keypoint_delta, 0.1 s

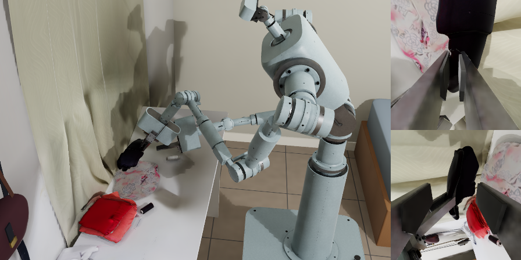R -160 1138 1578, -97 19 -14, 20 98 -5, 60. L -215 1131 1533, -53 84 15, -81 -55 20, 10. Base. Head 0 66. Camera 1298, 0 56 83, 100 0 0

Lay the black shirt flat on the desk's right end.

R486505499502507499499492500 L500500500509506498492495502 B500500500
